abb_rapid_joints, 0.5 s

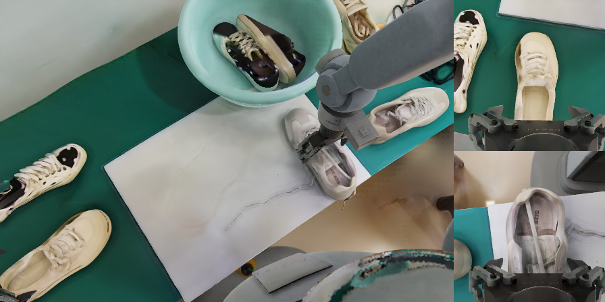R joints -117 -67 39 115 -17 21 -16, 302 -247 32, -14 -1 -99, -7 100 0, 101. L joints 68 31 8 -108 -52 -2 38, 293 439 105, 12 -28 -95, -93 -37 -1, 102. Camera 126 66 952, 28 -11 -95, -37 -93 0
T_ROB_R: MoveAbsJ [-116.6,-66.5,38.9,114.7,-16.9,21.0,-16.3], vmax, fine, tool0;
T_ROB_R: g_MoveTo 100.8;
T_ROB_L: MoveAbsJ [67.7,31.0,7.8,-107.6,-52.0,-2.3,37.5], vmax, fine, tool0;
T_ROB_L: g_MoveTo 102.4;

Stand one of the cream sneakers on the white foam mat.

T_ROB_R: MoveAbsJ [-98.2,-63.5,34.2,120.8,-13.9,29.0,-17.3], vmax, fine, tool0;
T_ROB_R: g_MoveTo 101.7;
T_ROB_L: MoveAbsJ [76.3,22.0,-1.6,-107.5,-47.0,5.0,33.7], vmax, fine, tool0;
T_ROB_L: g_MoveTo 103.2;
